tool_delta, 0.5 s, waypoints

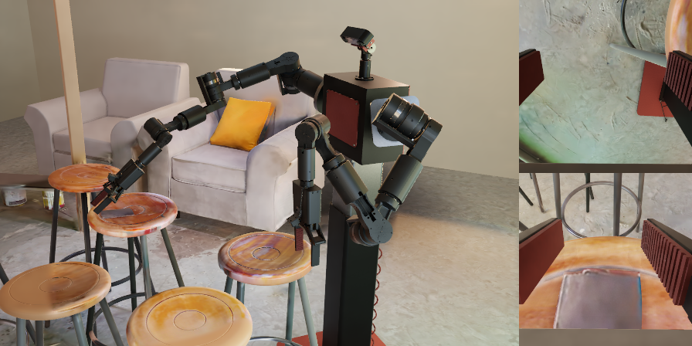R -605 800 1829, -71 64 -29, -42 -4 91, 61. L 131 732 1321, 3 100 -1, -38 2 93, 86. Camera 1605, 0 34 94, 100 0 0

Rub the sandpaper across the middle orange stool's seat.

R496499504501500498461 L500500500500500500500
